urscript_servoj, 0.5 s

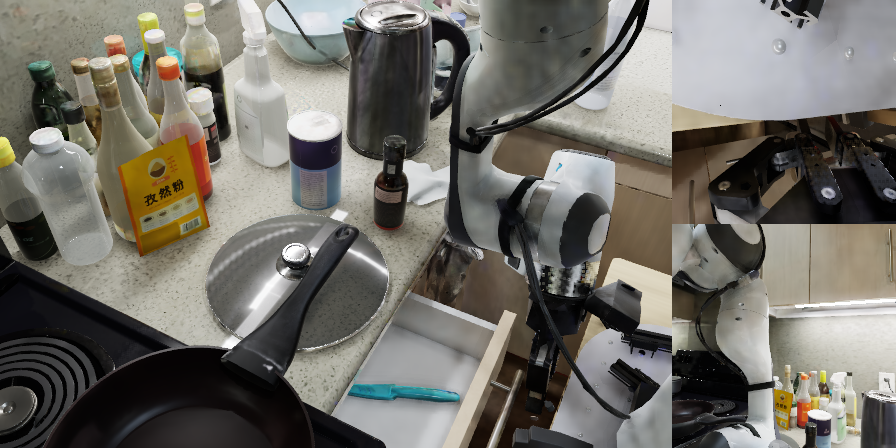R joints -4 31 -18 -160 74 148 -100, 161 -67 -93, -16 44 -88, -1 89 45, 22. Camera 166 477 669, 37 -64 -68, -86 -50 0
servoj([-0.0736, 0.5367, -0.3150, -2.8000, 1.2955, 2.5812, -1.7423])
rq_move(191)

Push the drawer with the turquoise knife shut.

servoj([-0.0925, 0.5182, -0.2593, -2.7296, 1.6096, 2.5511, -1.9297])
